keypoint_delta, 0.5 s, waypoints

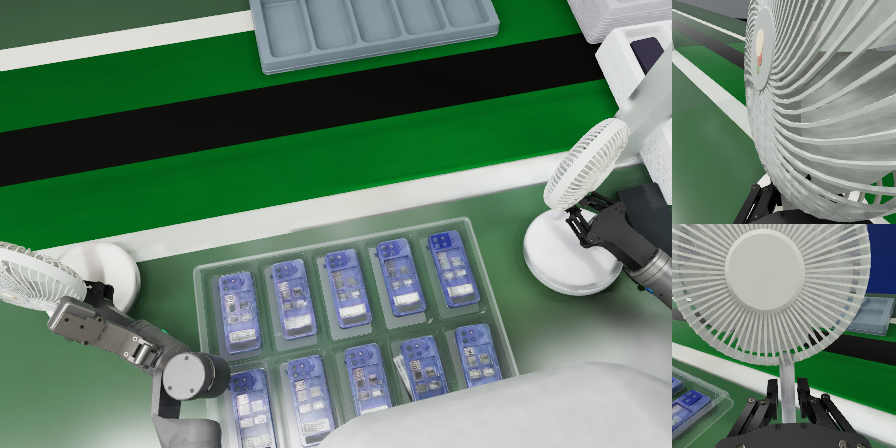R 369 778 366, -71 -6 70, 70 2 71, 19. L -398 774 214, -86 15 49, 46 -17 87, 19. Camera 887, 0 92 39, 100 0 0

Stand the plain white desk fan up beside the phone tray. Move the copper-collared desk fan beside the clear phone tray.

R501510499513501513487501487 L499516497492503484509496517
